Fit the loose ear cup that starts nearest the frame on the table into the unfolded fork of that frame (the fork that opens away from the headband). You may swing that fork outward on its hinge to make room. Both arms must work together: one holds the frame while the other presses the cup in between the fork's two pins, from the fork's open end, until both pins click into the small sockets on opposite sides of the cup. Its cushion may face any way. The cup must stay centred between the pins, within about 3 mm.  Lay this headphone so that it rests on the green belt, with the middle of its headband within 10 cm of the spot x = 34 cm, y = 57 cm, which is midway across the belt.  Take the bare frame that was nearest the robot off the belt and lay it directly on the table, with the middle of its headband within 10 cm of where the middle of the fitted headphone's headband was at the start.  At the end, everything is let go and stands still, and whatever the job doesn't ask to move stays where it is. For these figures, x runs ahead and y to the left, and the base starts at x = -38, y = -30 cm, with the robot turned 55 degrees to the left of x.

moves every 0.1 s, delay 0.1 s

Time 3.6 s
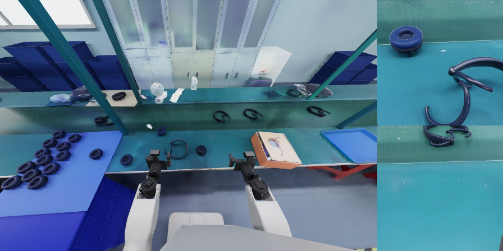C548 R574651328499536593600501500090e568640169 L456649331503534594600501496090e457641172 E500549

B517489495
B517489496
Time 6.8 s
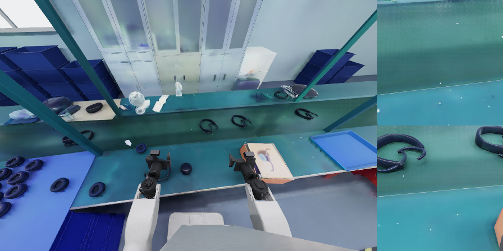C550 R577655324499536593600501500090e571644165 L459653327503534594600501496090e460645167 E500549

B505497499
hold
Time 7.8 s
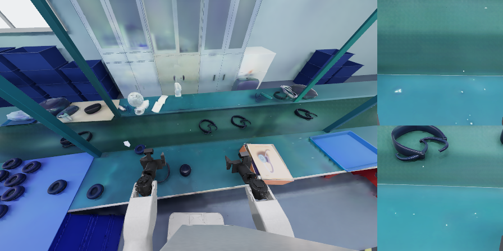C549 R561660319483541589598496521090e576647162 L438657323486547587598496519081e460650168 E500549

R487502498497488494500 L483497502494492496500
R476504497495482492500 L464496502491485496495
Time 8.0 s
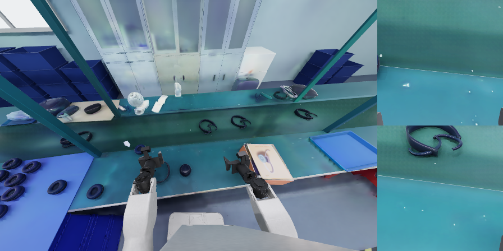C549 R557661319476544586595493530090e582647164 L433658322481553583597494525081e462651172 E500549

R471505497494476489500 L460497503488480492495e525511545
R462505496493470488500 L455496504487476490492e475513544
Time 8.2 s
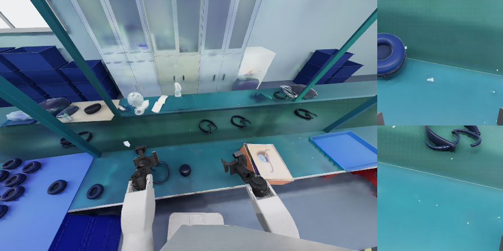C549 R551662318467549581590490542090e590646168 L426659321474562574592493539077e466653179 E500549

R464505497494469486500e567493551 L457492508489478491495
R462507496493468486500e564491561 L459496503488484495500e433508530
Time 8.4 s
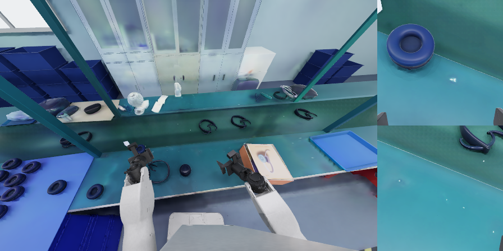C549 R544662317457554572580487558090e600645175 L421657323470566569586488549072e463654185 E500549

R459509495492466485500e559490571 L460499500488485496500e449505530
R458509496492466484500e551489580 L472496503492490498500e468503524
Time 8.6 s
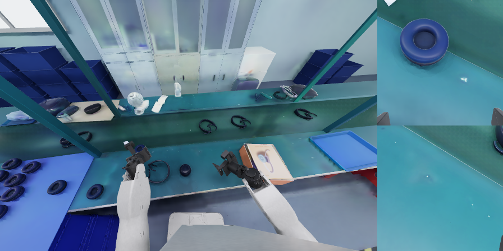C549 R538664315450559563571485569090e607645181 L417658322467571562582490556072e456655187 E500549

R456509497493465484500e541488589 L486493505497496500500e485502515
R449510496492462483500e531488598 L497496504
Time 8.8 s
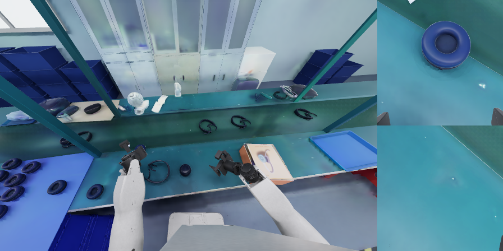C549 R530665314443566550555484582090e614643193 L409656323462573557578492562072e449656192 E500549

R444512494491459482500e520487609
R437514493490455480500e507487620
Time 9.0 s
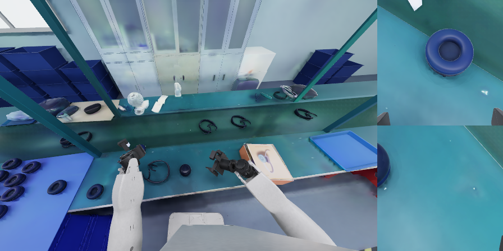C549 R523666313440569540542485589090e617643202 L410656323462573557578492562072e449656193 E500549

R429516492488451478500e493485632
R422518490487447476500e478483641
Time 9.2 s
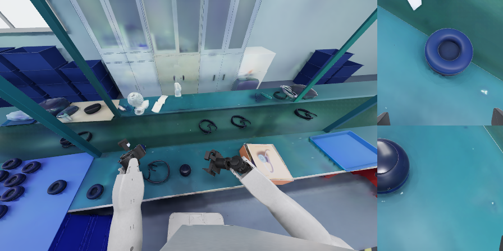C549 R517668312439573531530486594090e617643211 L410656323462573557578492562072e449656193 E500549

R415520489486443474500e462481650
R417529489487445475500e453483641
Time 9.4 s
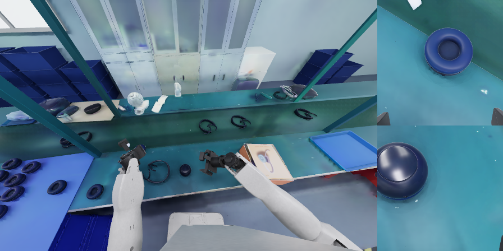C549 R512669311439575523521487597090e617642218 L410656323462573557578492562072e449656193 E500549

R418538489488447475500e444485631
R430539491491453478500e447487611
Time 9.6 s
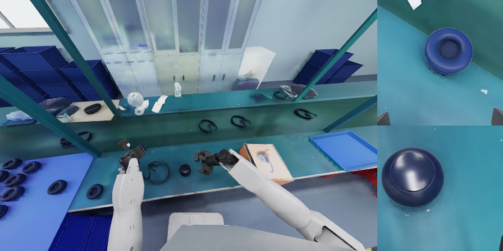C549 R506671310440579513509490599090e614642226 L410656323462573557578492562072e449656193 E500549

R444540493493461480500e452489592
R458532497495469483500e461489574
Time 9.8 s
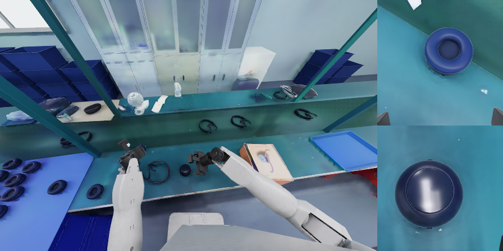C549 R499675308442582502495494600090e610642235 L410656323462573557578492562072e449656193 E500549

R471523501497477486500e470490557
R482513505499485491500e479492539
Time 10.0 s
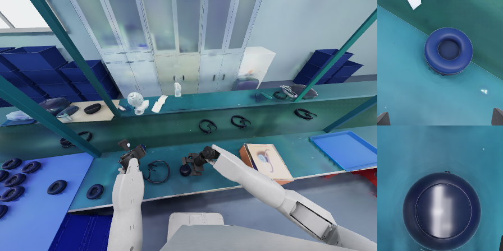C549 R492682306451587489477499597090e605641246 L410656323463573557578492562072e449656193 E500549

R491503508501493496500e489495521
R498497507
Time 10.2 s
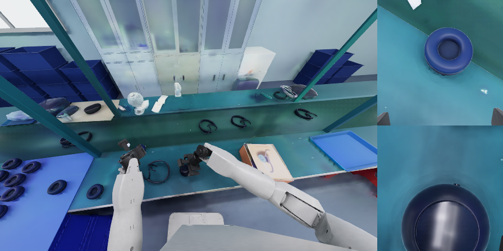C549 R489682308455588486471500596090e602640251 L410656323462573557578492562072e449656193 E500549

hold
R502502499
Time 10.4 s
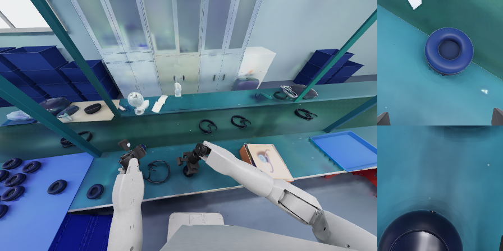C549 R489681309454588487471499596090e601639252 L410656323463573557578492562072e449656193 E500549

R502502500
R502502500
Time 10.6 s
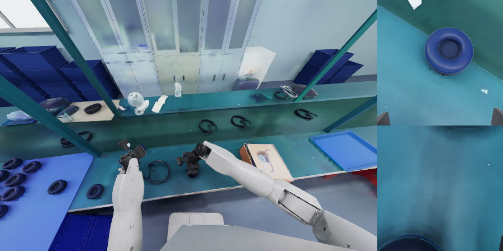C549 R489681309454588487471499596090e601639252 L410656323463573557578492562072e449656193 E500549

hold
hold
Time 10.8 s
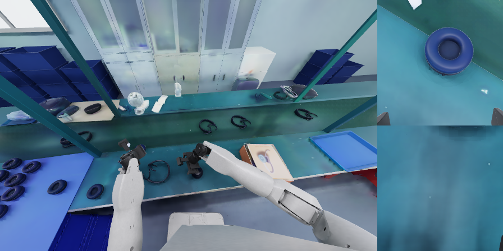C549 R489681309455588487471499596090e601639252 L410656323463573557578492562072e449656193 E500549

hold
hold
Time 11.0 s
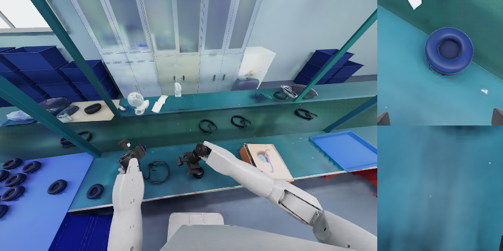C549 R489682309455588487471499596090e601639252 L410656323463573557578492562072e449656193 E500549

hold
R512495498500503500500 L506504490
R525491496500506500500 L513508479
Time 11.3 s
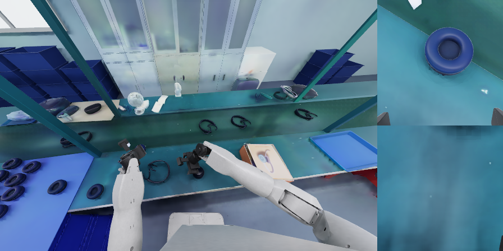C549 R490681308455588487471499596090e603639251 L411657323463574557578492562072e449656191 E500549

R545485494500510500500 L522517462
R558483492500513499500 L527521450
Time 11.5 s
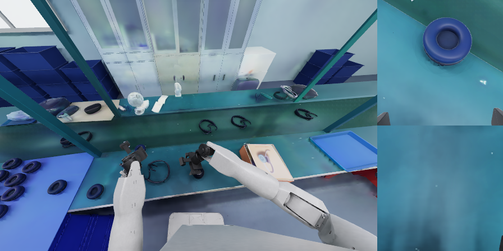C549 R495679308454588489475499597090e607639248 L414659319463573557579492561072e450655186 E500549

R551495491499510499500 L530525442e522478430
R538509490499507499500 L532526438e525472426
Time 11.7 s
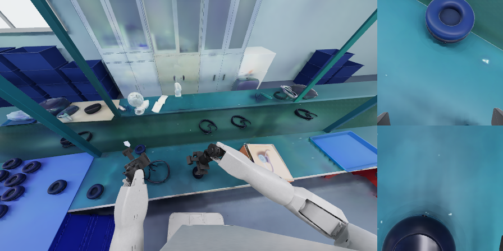C549 R509675307454589495485498599090e617636241 L420663309463573557579492561072e453651173 E500549

R515520493499504499500e505505479 L535527435e524465423
R499521493e493510486 L538527431e520457421
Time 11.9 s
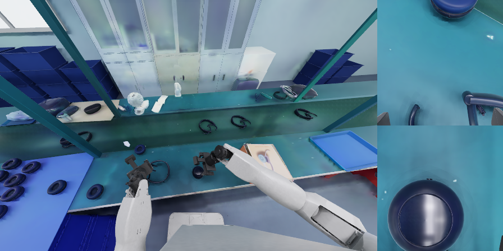C549 R514679306455589496489499599090e620636237 L425667300464574557579492561072e456647163 E500549

R492512496 L531529439e516460432
R494503499 L526531448e514463443
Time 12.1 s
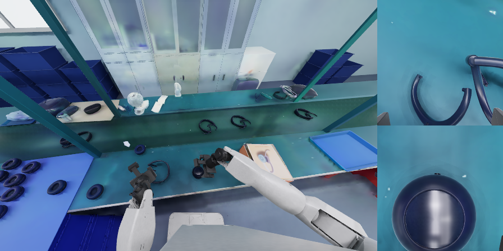C549 R513683304455589494488501599090e619637235 L430671292463573557579492561072e459642153 E500549

R497498502 L513530468e510478468
R498497504 L500524489e505494491
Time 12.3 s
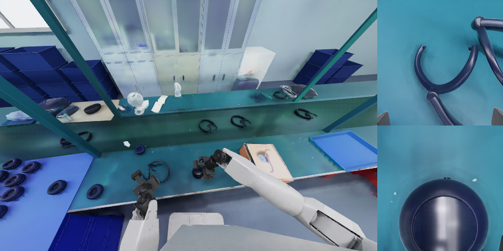C549 R513683303455589494488501599090e619637235 L435676284465574557579491561072e461638146 E500549

R498497503 L495511503
R497497502 L496499506
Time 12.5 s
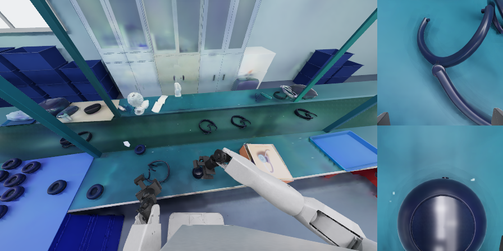C549 R513683304455589494488501599090e619637235 L434681284464575555579493561072e461637145 E500549

R498498502 L498496503
R498498501 L498498501
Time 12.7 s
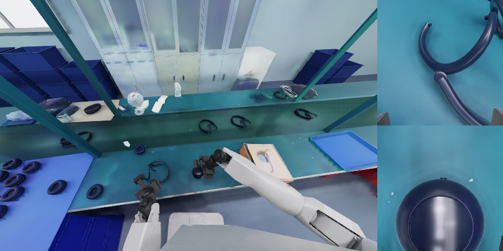C549 R513683304455589494488500599090e619637235 L434680284464575556579492561072e461637145 E500549

L499498502
L499498501
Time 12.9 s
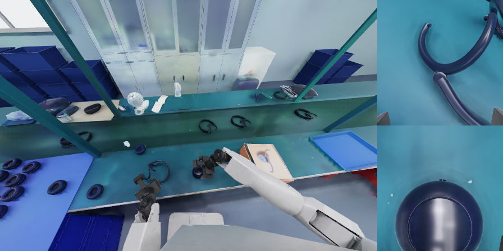C549 R512683304454589495488500599090e618638235 L434680284464575556579492561072e461637145 E500549

hold
hold
hold
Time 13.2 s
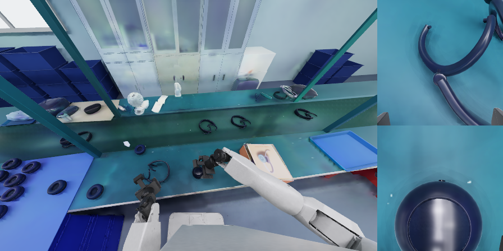C549 R512683304454589495488500599090e618638235 L434680284464574556579492561072e461637146 E500549

hold
L496507509
L492513517499501501500
R496513500499499501500 L489518522
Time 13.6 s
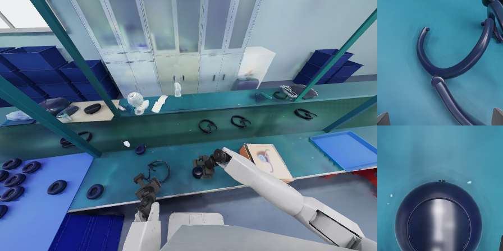C549 R512683304454589495488500599090e618638235 L433682287463574556579492561072e461639148 E500549

R493526501 L488519521
R492532500 L489520518
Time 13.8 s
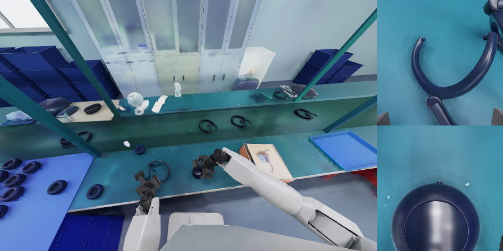C549 R511686306453588495488499599090e617639235 L430685291463574556579493561072e459642152 E500549

R493530496 L491521516
R496519495 L493516512
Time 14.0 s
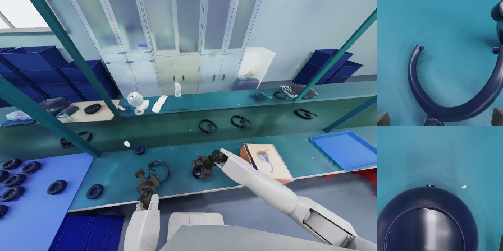C549 R509691305453588494487500599090e615640234 L429689295463574556579493561072e458644155 E500549

R499510498 L494512509
R501504499500500500460 L497507505499500500460
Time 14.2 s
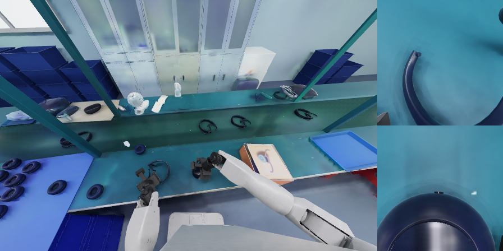C549 R509693305453588494488500599090e614641234 L428691296463574556579494561072e457645157 E500549

R501502500500500500460e497503496 L499503502500500500460
R501502499500500500460 L500501500500500500460
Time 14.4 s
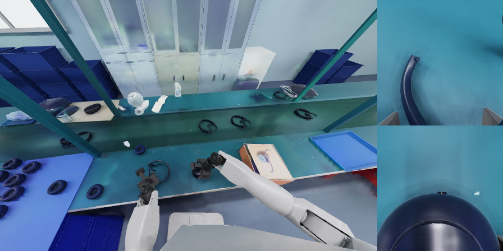C549 R509694305453588495488500599080e614641234 L427692297463574556579494561048e457645158 E500549

R499502497500500500460 L500501499500500500462
R499503495499499500460 L501503499499501500476
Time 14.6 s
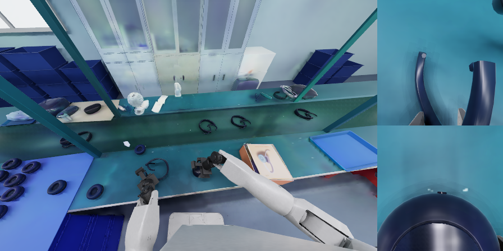C549 R509693306453588496488499599080e613641233 L426691298462573557579493561021e457645158 E500549

R501501498 L501504498498501500483
L500504497498500500484e505500500
